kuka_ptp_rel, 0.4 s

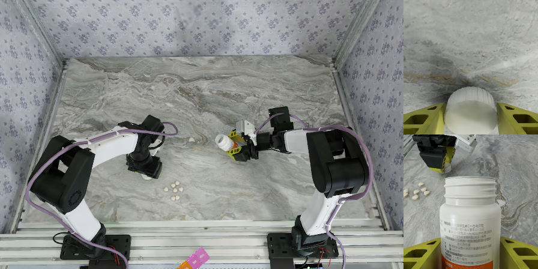R joints 9 102 44 -1 -66 -56, 298 -102 84, 6 93 -35, 100 -7 -2, 42. L joints -31 98 54 -47 1 -9, 236 173 19, -2 1 -100, -33 -94 0, 40. Camera -164 -15 963, 50 0 -87, -1 -100 -1

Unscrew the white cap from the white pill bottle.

R: PTP_REL {A1 0.02, A2 0.08, A3 0.17, A4 0.05, A5 -0.22, A6 -0.26}
R: GRIP(0.0)
L: PTP_REL {A1 0.00, A2 -0.93, A3 1.07, A4 -1.89, A5 -0.01, A6 0.01}
L: GRIP(57.7)
